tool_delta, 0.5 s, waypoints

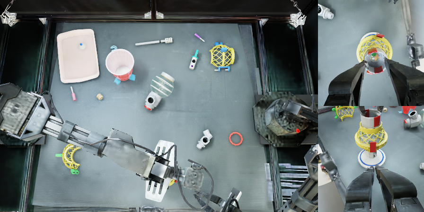R 124 825 -51, -78 34 52, 56 0 83, 0. L 25 775 16, 24 97 -6, -24 0 -97, 25. Camera 934, 1 96 27, 100 -1 0

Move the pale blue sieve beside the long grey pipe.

R500500500 L511482468499505500501
